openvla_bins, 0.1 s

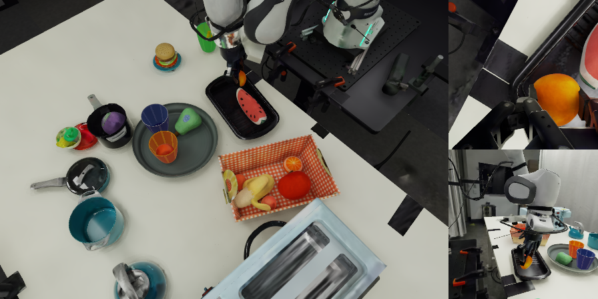R 45 -225 952, 18 44 88, -30 88 -38, 43. Camera 811, 0 -46 -89

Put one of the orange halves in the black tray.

129 129 131 128 128 128 7
